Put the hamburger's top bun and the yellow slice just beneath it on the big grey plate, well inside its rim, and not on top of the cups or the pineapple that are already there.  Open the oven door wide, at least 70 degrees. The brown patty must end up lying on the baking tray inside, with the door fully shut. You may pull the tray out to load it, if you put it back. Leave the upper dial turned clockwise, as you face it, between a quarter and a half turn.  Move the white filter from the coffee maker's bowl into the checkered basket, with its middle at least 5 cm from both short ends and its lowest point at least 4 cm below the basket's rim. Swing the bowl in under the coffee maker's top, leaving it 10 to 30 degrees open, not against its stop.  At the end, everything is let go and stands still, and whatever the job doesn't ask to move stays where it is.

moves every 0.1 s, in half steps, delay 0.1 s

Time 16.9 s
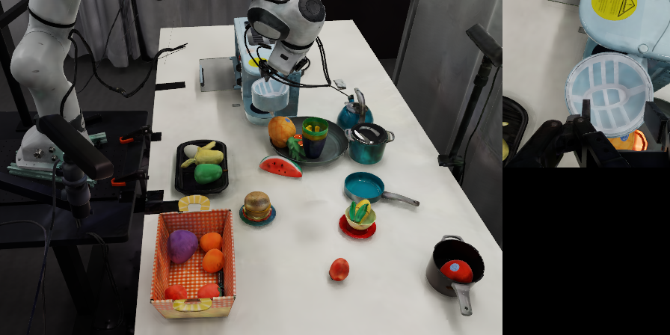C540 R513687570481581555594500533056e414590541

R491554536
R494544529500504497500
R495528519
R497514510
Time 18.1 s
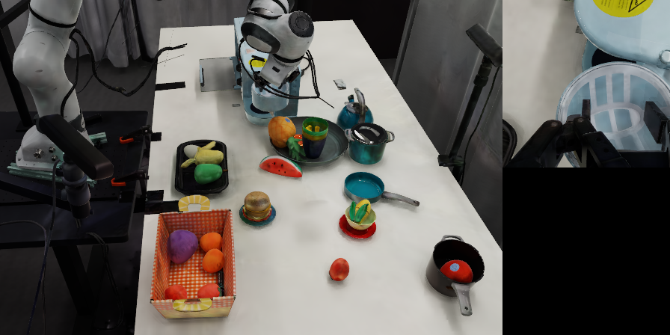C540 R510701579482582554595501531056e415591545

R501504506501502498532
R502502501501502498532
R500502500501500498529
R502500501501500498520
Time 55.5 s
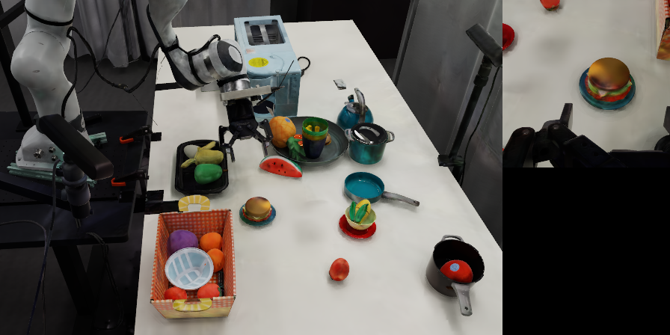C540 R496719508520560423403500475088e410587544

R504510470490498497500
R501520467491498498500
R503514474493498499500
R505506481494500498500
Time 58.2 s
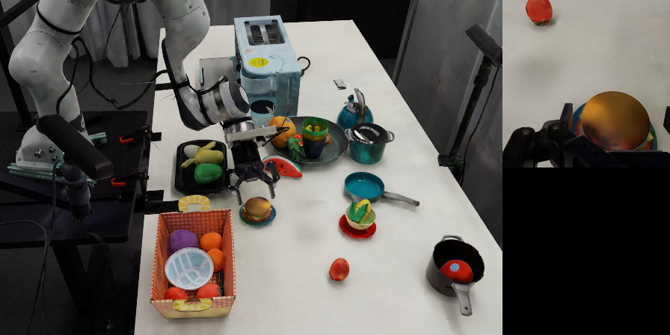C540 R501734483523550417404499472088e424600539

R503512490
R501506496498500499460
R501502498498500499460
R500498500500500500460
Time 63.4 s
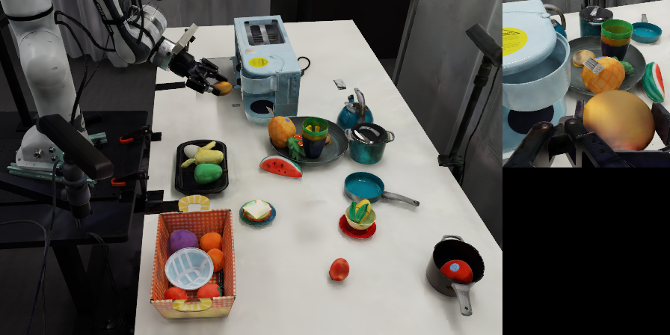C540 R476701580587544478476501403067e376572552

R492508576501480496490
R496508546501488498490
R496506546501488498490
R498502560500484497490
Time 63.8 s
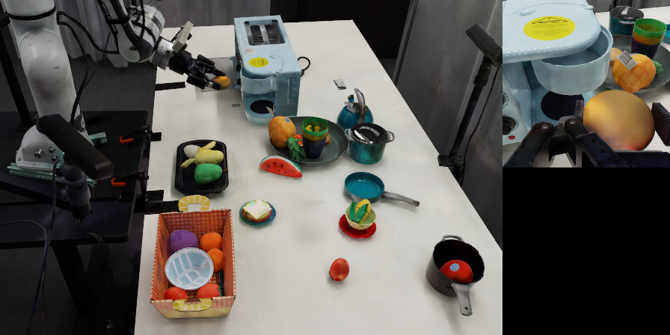C540 R475703592590542489487501401067e379573555

R492508576500480497490
R498508547500488497490
R497506544501488498490
R495506557500484497490
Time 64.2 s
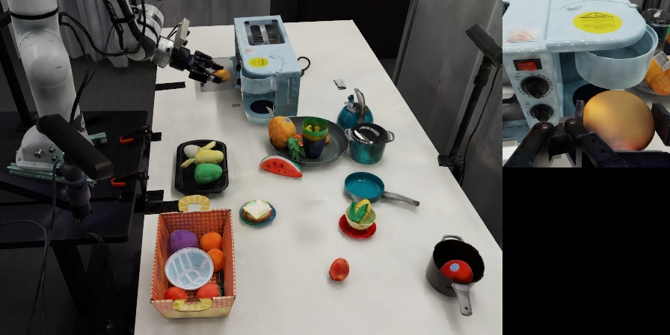C540 R474704604591540500499501400067e382574558

R492508576500480497490
R498508547500488497490
R497506544501488498490
R493506559500482497490
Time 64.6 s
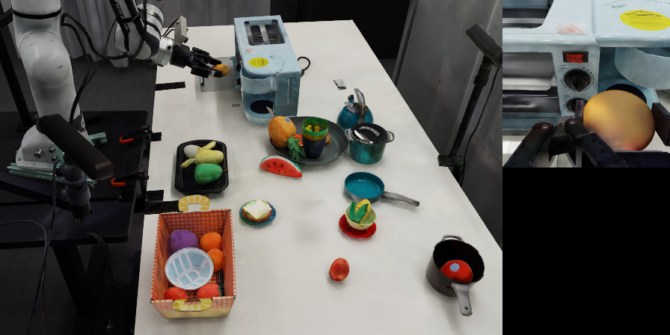C540 R473705616592539510511501401067e385576561

R492508576500480497490
R498506547501488498490
R499506546501488498490
R495506557500482497490
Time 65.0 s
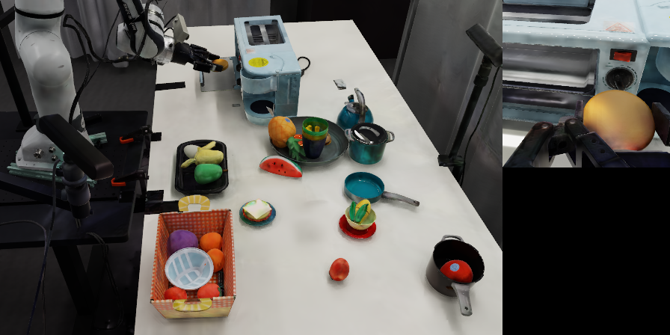C540 R471706628590537521523501403067e388578564

R493510572500480497490
R496508549500488497490
R498504537500490497490
R495502537498490499490
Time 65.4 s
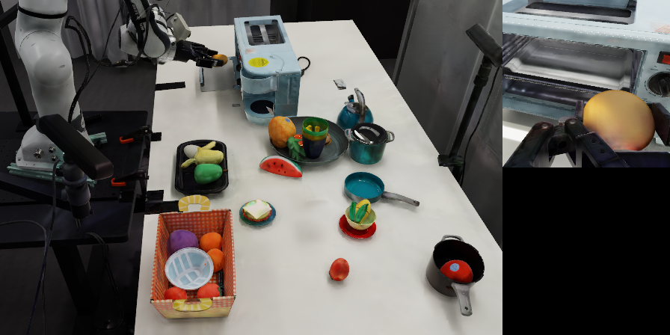C540 R470707640588536532534500406067e392580567

R497504536500490500490
R499504527500492500490
R499504520
R499504517500496500490
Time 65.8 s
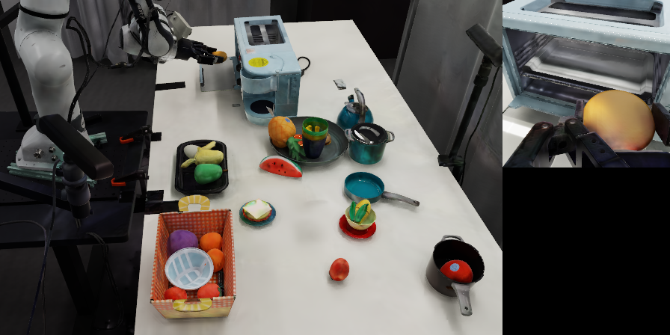C540 R469708646586535537540500408067e393582569

R498502519
R497502516498496499490
R497502516498496499490
R499504514500496500490
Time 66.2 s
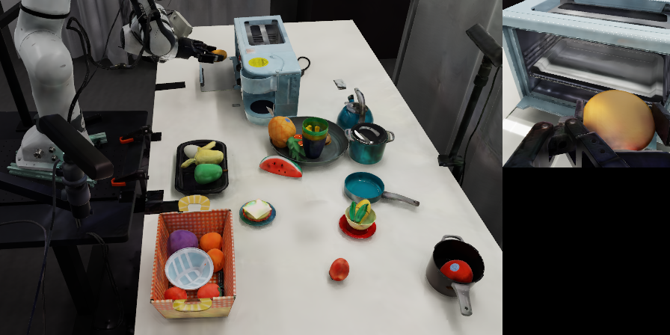C540 R469708650585535540542500409067e394582570

R501502508
R501502506
hold
hold
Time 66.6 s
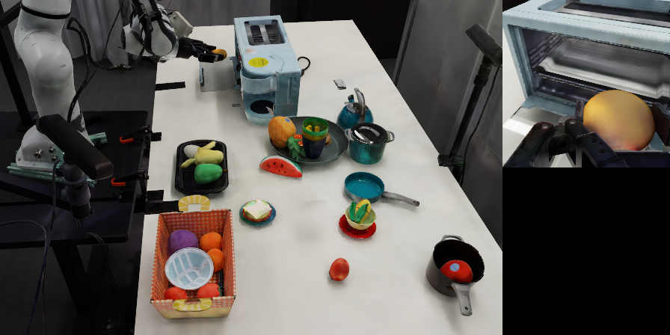C540 R469708651585534541543500410067e395583570

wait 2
R526504513
R554508526
R560512528
R557512525
R554506529
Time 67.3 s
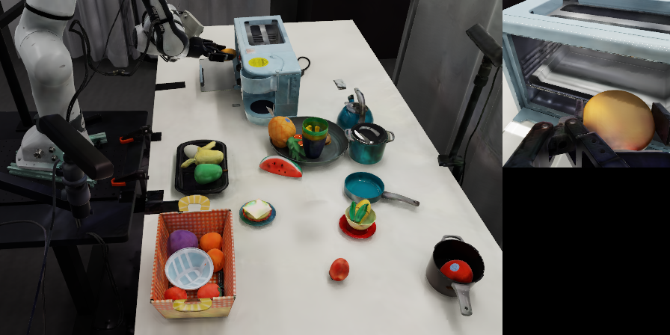C540 R478710656585534540543500410067e401587572

R554506529
R557512525
R555512527
R542508521
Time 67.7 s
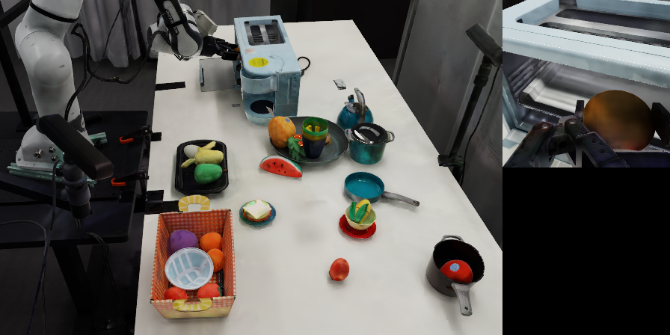C540 R490711662585534540543500410067e407593575

R536510519
R531508515
R531510515
R527512511
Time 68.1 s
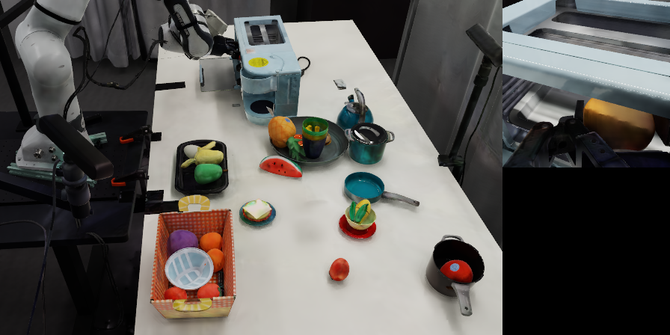C540 R497713666585534541543500410067e411597577

R519508508
R516506508
R515508507
R509506505
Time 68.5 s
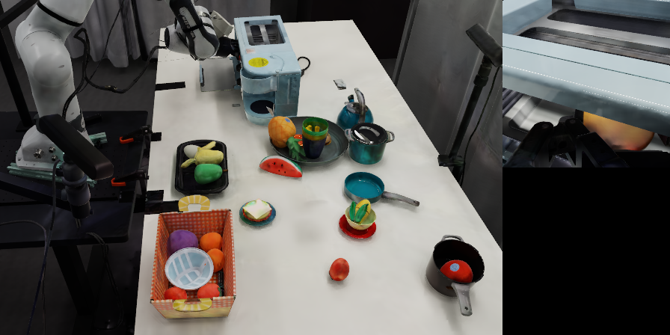C540 R501715667585535541543500410067e413601578

R506506502e496506512
R506508502e497506513
R506510505
R507512504
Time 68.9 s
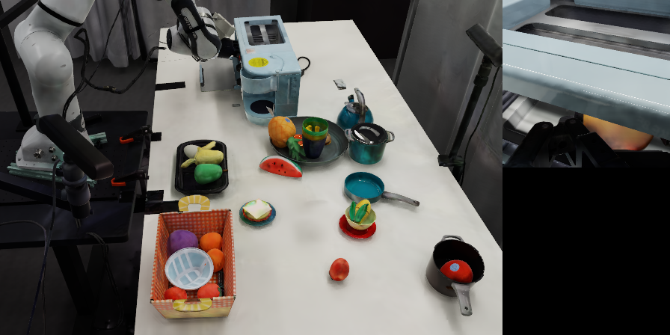C540 R503717668585535541543500410067e413602579

R506506499500500500514
R503498500501500498513
R500496500501500498513
R500498500500500500507
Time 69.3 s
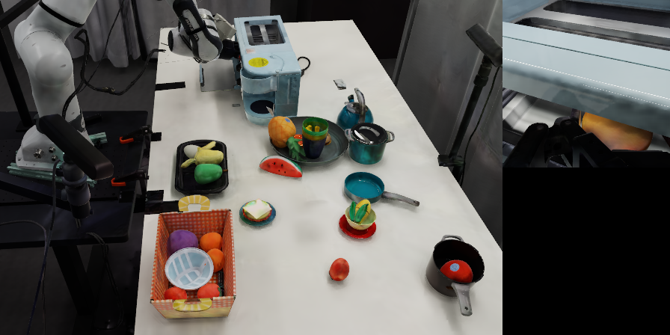C540 R503718668585535541543500410077e414603580

hold
hold
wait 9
R478492489
R455482479
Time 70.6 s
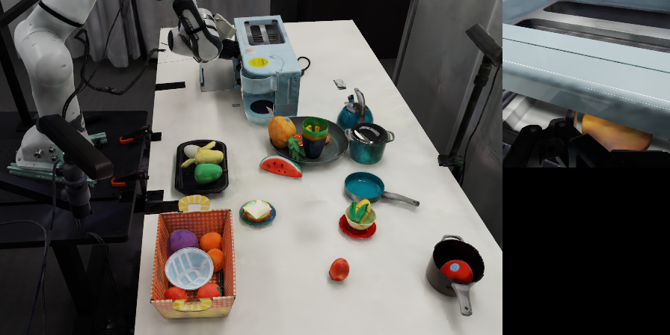C540 R503718668584535541543500410080e413602580

R437474469
R437474469
R464488481
R463490482
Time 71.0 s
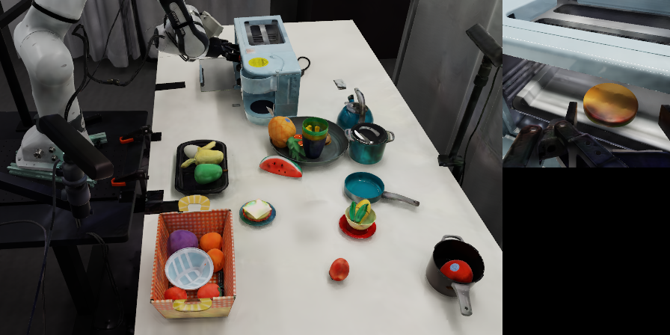C540 R492713663584535540543499410080e407595577

R451490478
R434484470
R434484470501500498460
R437494469501500498460
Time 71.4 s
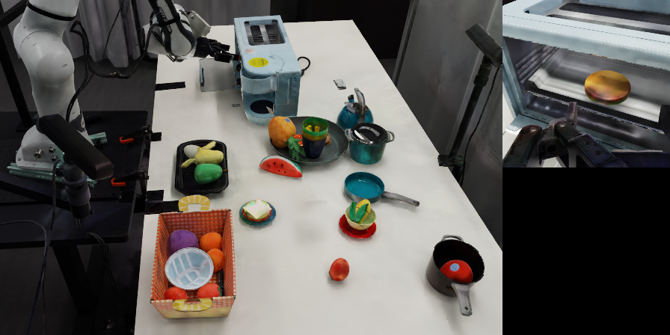C540 R481711658584535541544499410079e401589574

R437498467501500498460
R461496481501500498460
R465504482500502500460
R456516477502502501460
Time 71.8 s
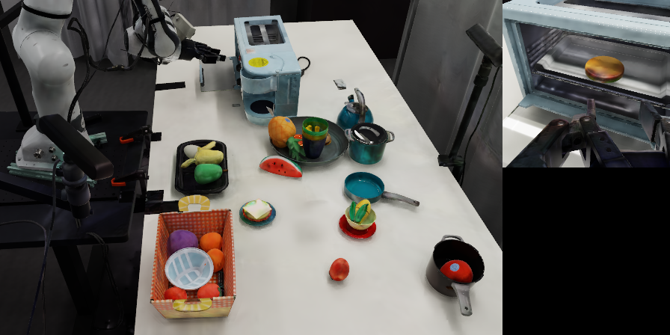C540 R470711652585535540543499410043e396584572

R436522468500502500463
R461506481501500498473
R465510482500502500482
R456518477500502503492
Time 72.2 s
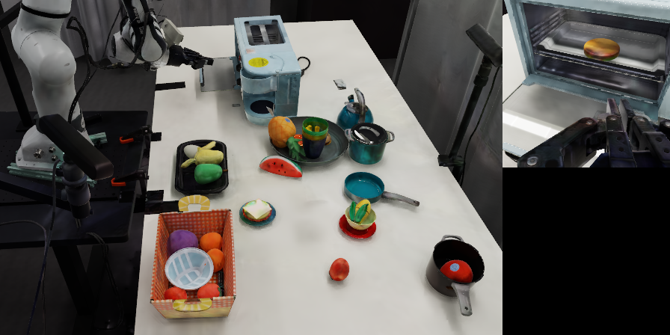C540 R461714647585536539542499409004e393583573

R436526468
R461510484
R470516483
R461526478502502501500
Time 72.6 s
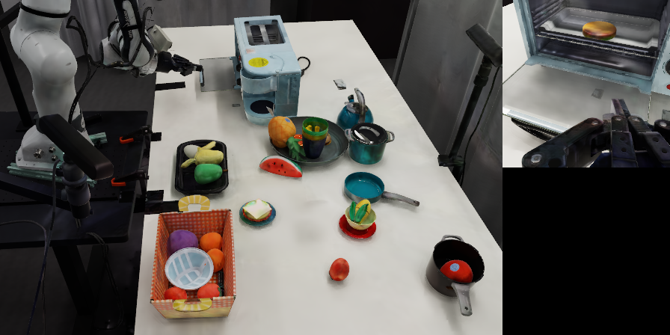C540 R452718642585537539542499409000e392583574

R444536470
R466546485501502498500
R491562495
R504560501
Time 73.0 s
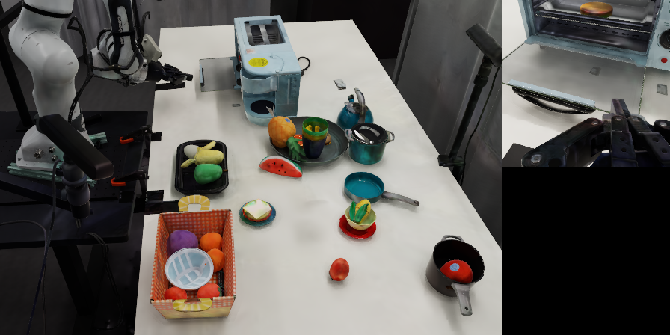C540 R444727637585537537540499408000e394587579

R511550506
R515538507e519532528
R518540507e519534528
R511530506
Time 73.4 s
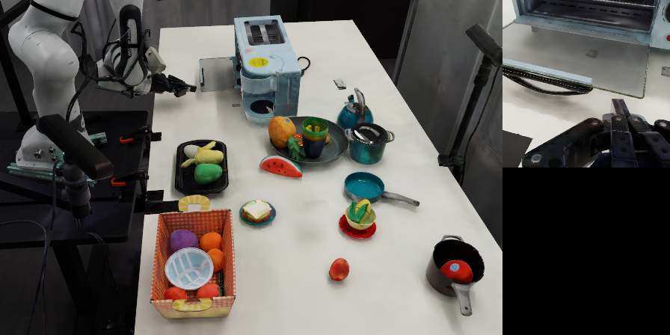C540 R446737637585538537540499408000e401595585

R515512507
R521500506
R522500508
R516502505
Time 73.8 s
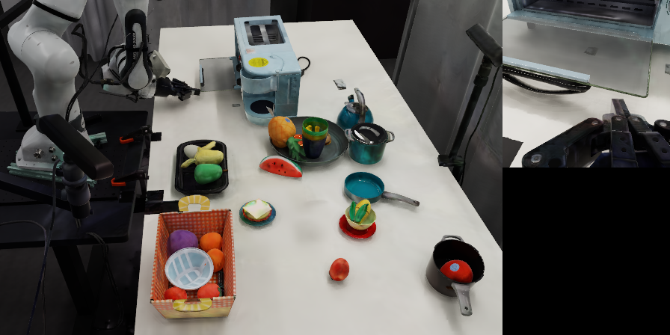C540 R450740637585537537540499408000e403599587

R515502504
R512502504
R515502504
R513502506
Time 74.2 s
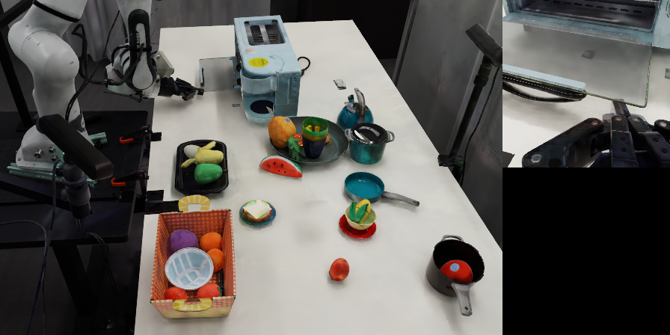C540 R453740638585537537540500408000e404599586

R509502505
R505500504
R502500504
R502498504
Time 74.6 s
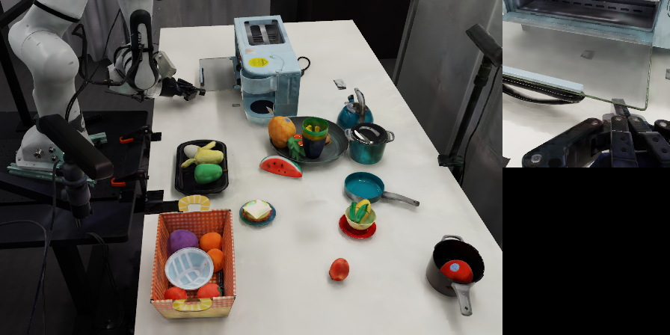C540 R454740638585538537540500408000e404599586

R502498504
R502498504
R502500504
hold
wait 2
